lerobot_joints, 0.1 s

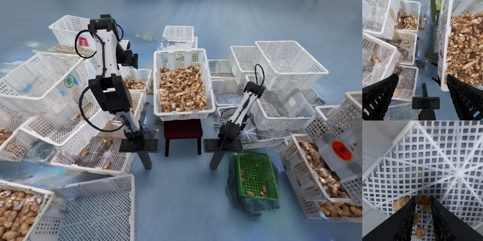R joints -36 159 65 20 0 0, 303 -455 44, 22 -17 -96, -59 -81 1, 30. L joints 13 78 100 -85 7 10, 276 275 619, 47 -2 -88, 1 -100 2, 94. Camera -404 7 1039, 62 -1 -78, 0 -100 1
{"right_j1.pos": -36.1, "right_j2.pos": 158.6, "right_j3.pos": 65.1, "right_j4.pos": 19.7, "right_j5.pos": -0.4, "right_j6.pos": 0.0, "right_grip.pos": 32, "left_j1.pos": 12.8, "left_j2.pos": 77.7, "left_j3.pos": 100.0, "left_j4.pos": -85.0, "left_j5.pos": 7.1, "left_j6.pos": 9.9, "left_grip.pos": 100}

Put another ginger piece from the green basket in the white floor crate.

{"right_j1.pos": -35.5, "right_j2.pos": 159.3, "right_j3.pos": 65.8, "right_j4.pos": 22.6, "right_j5.pos": -0.8, "right_j6.pos": -0.5, "right_grip.pos": 26, "left_j1.pos": 12.8, "left_j2.pos": 77.7, "left_j3.pos": 100.0, "left_j4.pos": -85.0, "left_j5.pos": 7.1, "left_j6.pos": 9.9, "left_grip.pos": 100}
